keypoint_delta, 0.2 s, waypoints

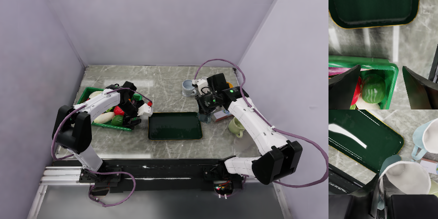R 197 667 398, -33 86 38, 80 4 59, 9. L -146 774 388, 43 90 -11, -4 -11 -99, 88. Camera 863, 2 86 51, 100 -2 0

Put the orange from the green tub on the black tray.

R490509490509500511495499500 L484471520527511543470492548
